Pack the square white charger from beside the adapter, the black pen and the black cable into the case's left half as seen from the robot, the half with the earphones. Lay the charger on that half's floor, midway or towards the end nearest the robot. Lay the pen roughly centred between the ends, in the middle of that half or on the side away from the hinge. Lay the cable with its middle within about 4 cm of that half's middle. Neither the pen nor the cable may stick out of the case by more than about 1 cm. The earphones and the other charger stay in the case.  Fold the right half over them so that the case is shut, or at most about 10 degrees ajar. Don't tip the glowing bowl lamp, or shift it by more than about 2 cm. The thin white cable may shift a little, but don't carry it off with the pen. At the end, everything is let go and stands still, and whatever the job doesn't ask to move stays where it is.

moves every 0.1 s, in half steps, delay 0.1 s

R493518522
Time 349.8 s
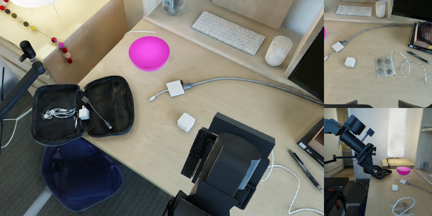C560 R531631285538567563586498450074

R487538545498502502500
R484544539494504504500
R484572539489508509500
R489578545488510507500
R483590553488510507500
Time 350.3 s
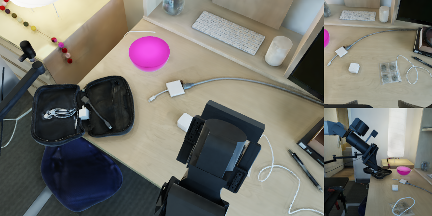C560 R530632293539564566587499450074

R486584529484508507500
R488586527482510507500
R488586535486510507500
R483594551486510507500
R486580531486508507500
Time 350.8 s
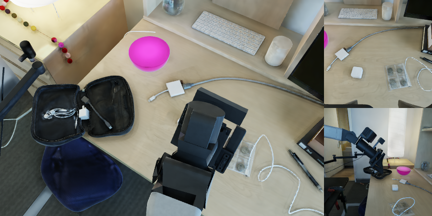C560 R527640304540565564585500448074

R486574533488510505500
R489566545492510502500
R483576557490510503500
R488562539490508503500
R490556541494508502494
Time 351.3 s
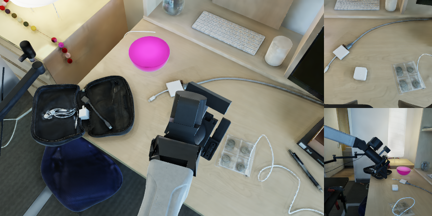C560 R524653314540569560583500445074

R491552551496508502494
R486562565496508502500
R484558541492506502500
R486560539492508502500
R490554541494508502500
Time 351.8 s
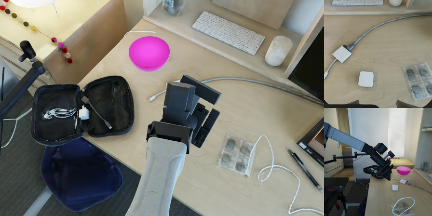C560 R521662324540571557582500443068

R489554545494508502500
R486558537494506502500
R490550527494506500500
R491544523494506500500
R493538520494504500500
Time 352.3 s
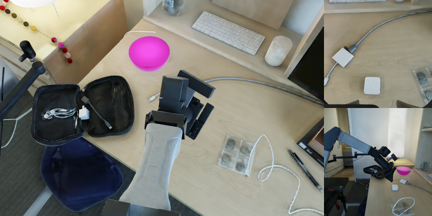C560 R520669333542572555580500440068

R493536516494504500500
R493538510494504500500
R493540508492502500500
R491542511492502500500
R491542511492502500500
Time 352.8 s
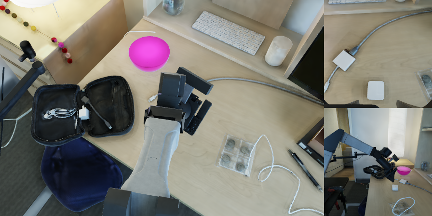C560 R519671336542572555579501439068

R492540504492502500500
R492534500492502500500
R494530498492502500500
R496530496494502500500
R494532494492502500500
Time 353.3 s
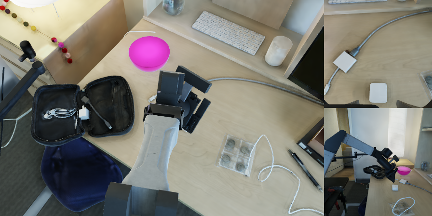C560 R519672338543572555579501438068

R494534494492500500500
R494530494492500500500
R498520494
R500508496
hold
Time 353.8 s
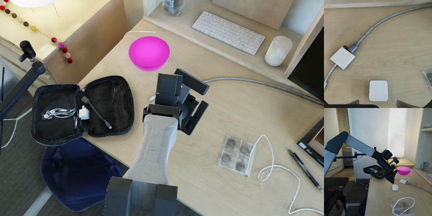C560 R518676338543574553578499438068

hold
R504510502508500494500
R506520506517500487500
R506538500521500481500
R505550484517500477500
R509546485515500475500
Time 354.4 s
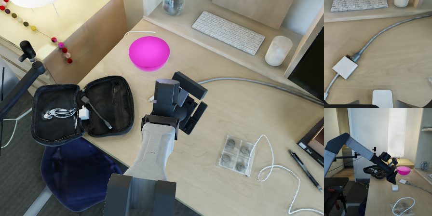C560 R519679342548562562578504437068

R513542485511500477500
R513544483503500482500
R513550481493500488500
R511546483490498493500
R509536487492498495500
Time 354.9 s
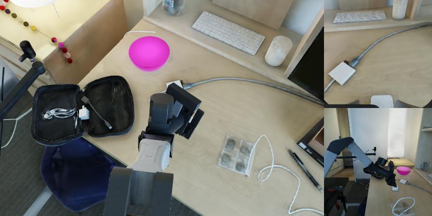C560 R521683344554549568577503437068

R511530491494498494500
R514528493494498496500
R516528493494500496500
R512520497
R510510499
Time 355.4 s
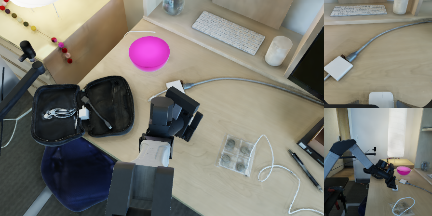C560 R521689343554550567578500437068

R510500501
R510496501
R510494501
R510496501
R510498499
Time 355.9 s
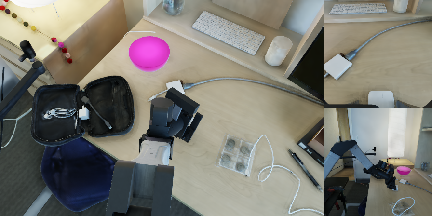C560 R521690343554550567578500437068

R510498499
R508500500
R506500500
hold
hold
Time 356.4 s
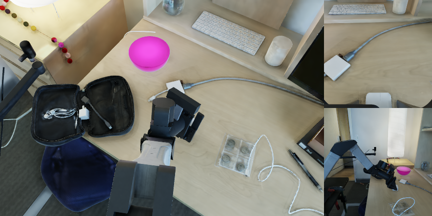C560 R522689343555550567578499437068

hold
R500500500502500500460
R498500502502500500460
R498502498500500500460
R498504496498500500460
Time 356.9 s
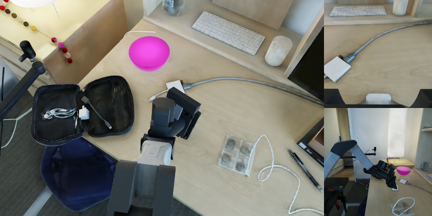C560 R522689344555549568578499437041

R498504496498500500460
R498504496498500500460
R498504496
R498502498
R498502498
R500502498
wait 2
R500474502506500500490
R500446506512500499490
R497410510518498499490
R493374514526496496490
R467352514528488496490
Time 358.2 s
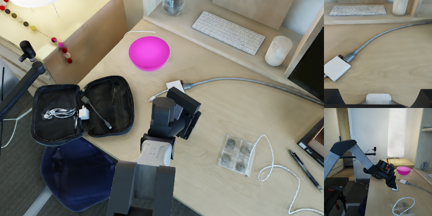C560 R522687343555549568578499437041

R438352508526478496490
R416396495512468499490
R395440488502462500490
R405470486496464500490
R407476484494464500490
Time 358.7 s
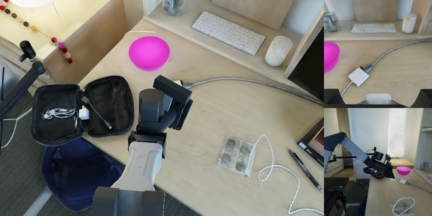C560 R514669344549542576584503445041

R407468482496462500490
R415458487502466500490
R409452488502464500490
R405458484498462502490
R415464483498464502490
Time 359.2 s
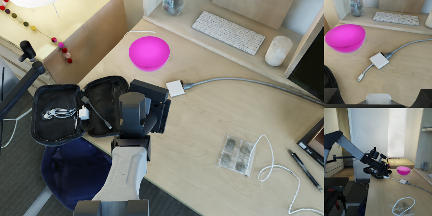C560 R497671340531551580594498465041

R411464485500464502490
R407464482498462502490
R415464483500466502490
R411460485500464504490
R407456486500462504490
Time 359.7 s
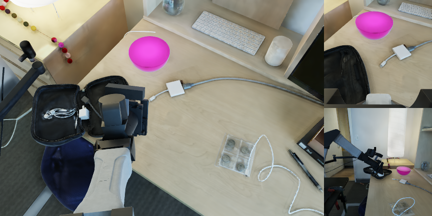C560 R481672337515559580599496485041

R415452489502466504490
R408444498506464506490
R404434500506462506490
R410430506508466505490
R404430506510464507490
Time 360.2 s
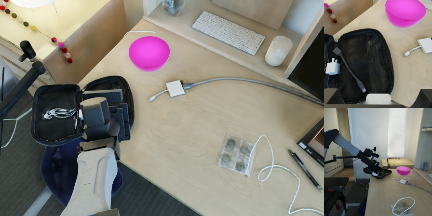C560 R467675331500568573600495505041

R402434504508464507490
R410440502506466508490
R410446502506468508490
R418452501504470508490
R426460501502472506490
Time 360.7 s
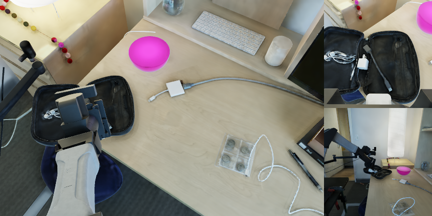C560 R452671329486571569597496524041

R434468504502476506490
R446476505504480506490
R454482503502484506490
R458482503502484506490
R458478505504486506490
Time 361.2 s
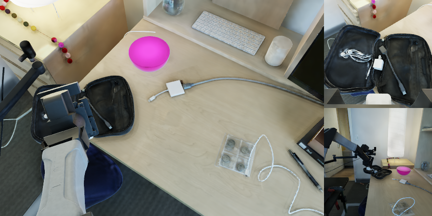C560 R444670327479572566594497533041

R458476507504486506490
R458476505504486506490
R460478506504486506490
R464478504504488506490
R468478506504490506490
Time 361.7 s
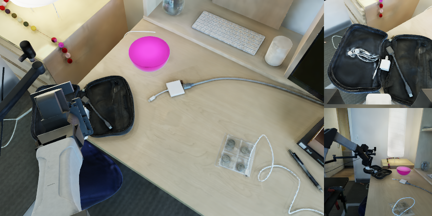C560 R440670327475574563592498538041

R474478508506492506490
R477478509506494508490
R479480509506494506490
R479480509506494506490
R479480509506494508490
R481480509506494506490
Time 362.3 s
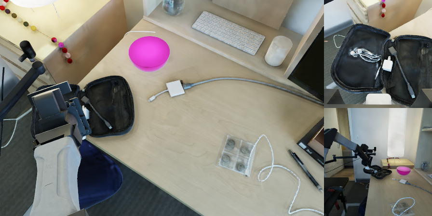C560 R438669327474574562592499540041

R486486507504496504490
R492490504
R498496502
hold
hold
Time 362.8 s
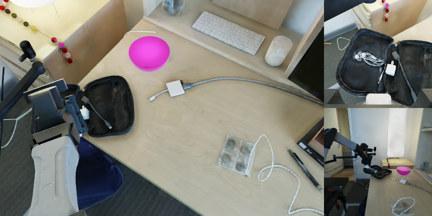C560 R436667327471572563591500542041

hold
R493506512508500504490
R483514523517498509490
R480534525521494511490
R481568511514492507490
R480588507510492505490
R480590507510492507490
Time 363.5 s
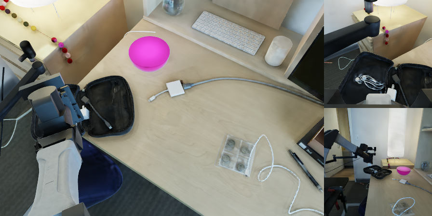C560 R430664338463552577590499544041

R480588503506492506490
R486586497500494502490
R493574488494496498490
R497572480490496497490
R501566480488498495490
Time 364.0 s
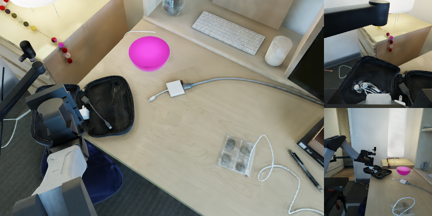C560 R426673343457542580588499547041

R501566478488498495490
R503558480488500495490
R503550482490500495490
R503544484490500497490
R503544484490500497490
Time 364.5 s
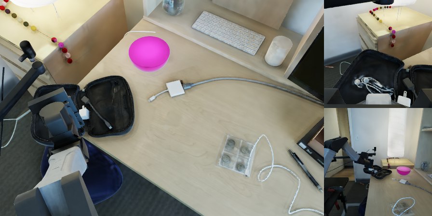C560 R424679342457545578587500548041

R503544486490500497490
R503542486492500496490
R501536488492500496490
R501528488494500496490
R501522490
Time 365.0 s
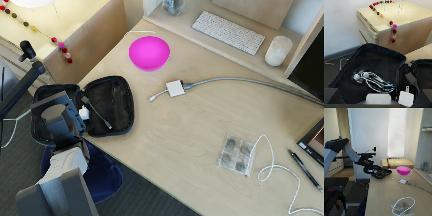C560 R424684341457548577587500549041

R503518490
R504518492
R504518492
R505516492
R505514492
R506512494
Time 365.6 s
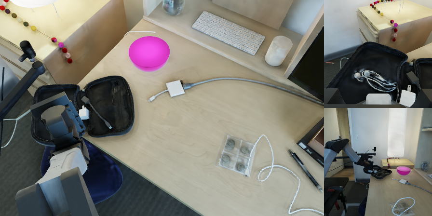C560 R424685341457548576587500549041

R506512494
R504510494
R504510494
R504508494
R502506496
R502504498
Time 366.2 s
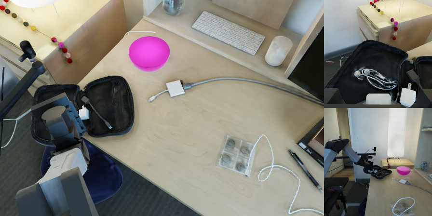C560 R424686341457549576587500549041

hold
R500500500500500500514
R500500500500500500514
R500500500500500500514
hold
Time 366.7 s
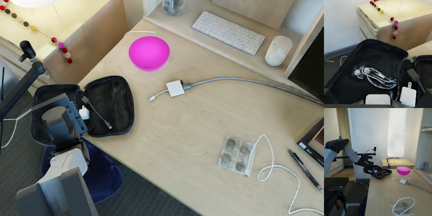C560 R425686340457550576587500549054

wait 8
R500488502502500502500
R498478504504500502500
R498464506506500504500
R496452508508500505500
R505434510510504505500
R513414511512506507500
R539402510508512505500
R563394508504520504500
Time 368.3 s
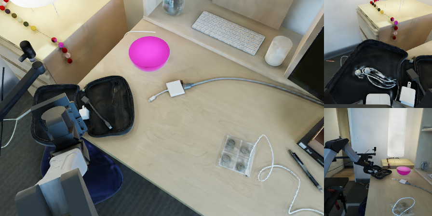C560 R425685340457550576587500549055

R577400507502524502500
R591406508502528502500
R594416504500528502500
R594420500498528502500
R568430502502522504500
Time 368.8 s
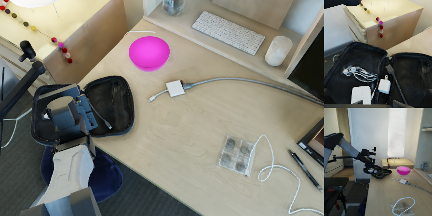C560 R439674338468556577592499539055

R568428500504520504500
R574430493502518504500
R589430489502520504500
R572434498506516506500
R570438492506514506500
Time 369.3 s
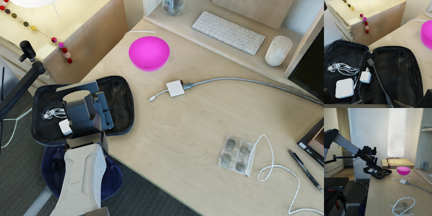C560 R451669336477560577596499529055

R571444486502512506500
R585444479500514504500
R563444488506510506500
R561442486508508505500
R565444480504506504500
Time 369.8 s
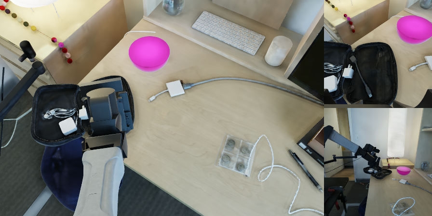C560 R467664333485562577598500519055

R581444477502506504500
R563446486506506504500
R559444486508504504500
R563446480506504502500
R575444477504506502500
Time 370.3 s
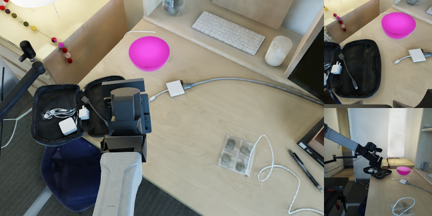C560 R480661329489565575599502513055

R563446486508506502500
R561442488508504502495
R565438486508504502495
R579430485508506502500
R564424498514506499500
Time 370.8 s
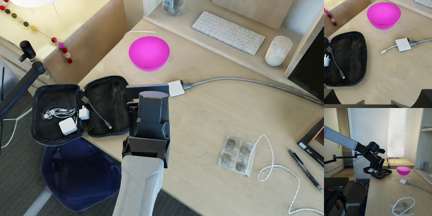C560 R494661323492570571600504507048

R562414502518504499500
R566412500516504499500
R580412495514506499500
R564418502518504497500
R564420502516504497500
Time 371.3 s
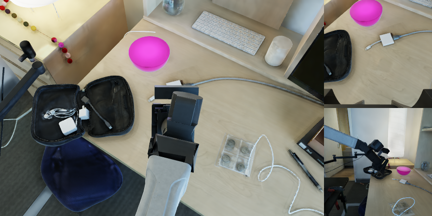C560 R508657319496572569600504501049

R568422494514504497500
R584418493514506497500
R568428498514504495500
R566436498512504495500
R570446494508504498500
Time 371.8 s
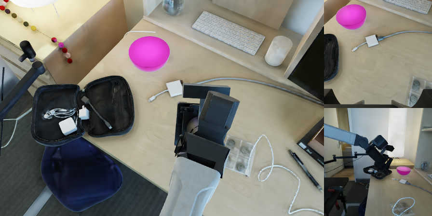C560 R521651315500572569600504495049

R586448491506506498500
R570458498508506498500
R568464496508504496500
R572466492506504498500
R587466489504506498500
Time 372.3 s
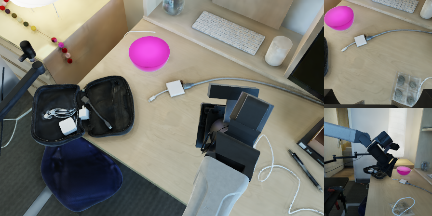C560 R533648312503573568599504491049

R574466493506506496500
R572470494506506496500
R574472491504506496500
R587476489504508496500
R573476489506506496500
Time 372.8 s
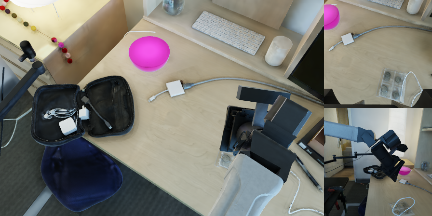C560 R548647308507576565599505485049

R573480487506506496496
R575482487504506496500
R589486487504508496500
R571486490504506496500
R571492488504506496500
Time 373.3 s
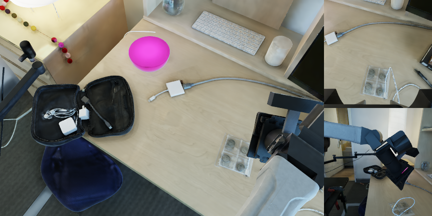C560 R561649304510577563598504479044

R573494487504506496500
R587498485504506494500
R571494486504506496500
R571498484502506496500
R573500487502506494500
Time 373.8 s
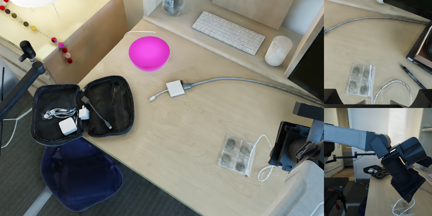C560 R575654300513579560596504474044

R585508485504508494500
R567504484504506496500
R567508482502506496500
R565506486502506494500
R568504490504506494500
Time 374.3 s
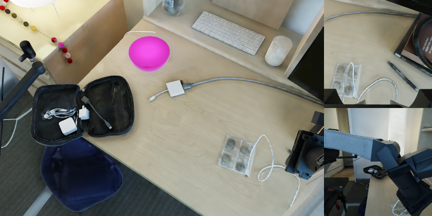C560 R586660297515581557595504470044

R561506484502506494500
R551500485502506494500
R543496487502506494500
R540492492504504494500
R538490492504504494500
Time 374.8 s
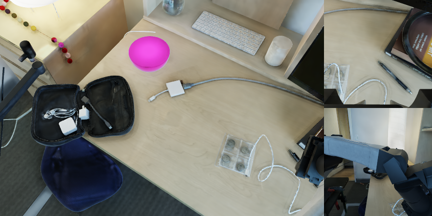C560 R594665295517581556595503467044

R537492490502506494500
R535492490502506496500
R535492490502506496500
R535492488502506494500
R533488488504504494500
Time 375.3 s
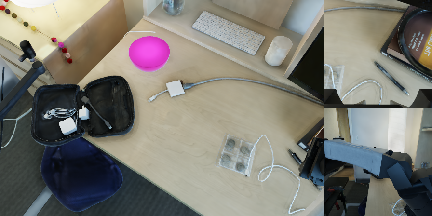C560 R597668295517582555594503466044

R529484490504504494500
R526482492504504494500
R522480495504504494500
R522480495504504494500
R522482495504504494500
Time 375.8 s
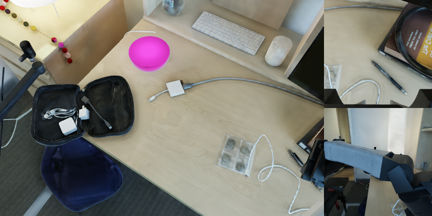C560 R599668294518582555594503466044

R518484495502502494500
R512490497
R508494500
hold
R498506498
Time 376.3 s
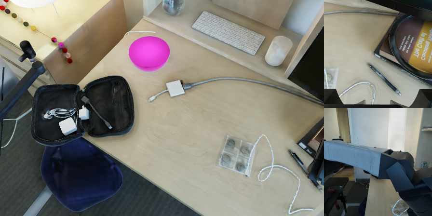C560 R602665294521580556594500465044

R498506498
R496504498
R496504498
R496504498
R496504500
R496504498
R496502500
R496504500
R498502500
R498502500
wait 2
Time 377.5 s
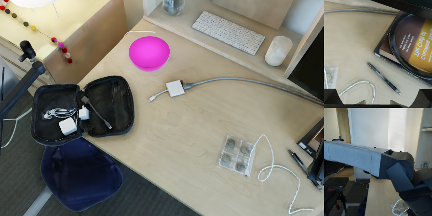C560 R601666293521580556594500465044

hold
R504510504508494500500
R508516507514486497500
R509526511520478497500
R511524511526472494500
R511524515528468494500
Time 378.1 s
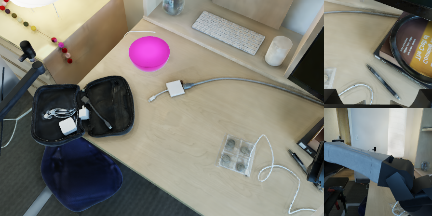C560 R603669294520578560595500469044

R505524516528464494500
R505526520530462494500
R503530522530462494500
R503532522532462494496
R505528520532464494500
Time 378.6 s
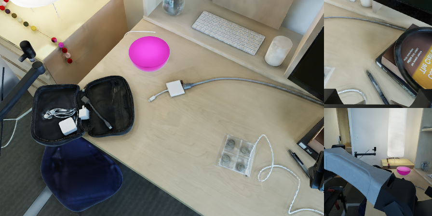C560 R607675297510564576599498489044

R507522520532464492500
R511514521533464490500
R520504527535464486500
R520498527535466484500
R514500525529474486500
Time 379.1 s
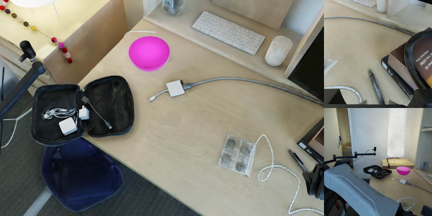C560 R608685300494552585600497508039

R507504520521482489500
R503502518515488491500
R509492515513492491500
R507492514510494493500
R505496512510496495500
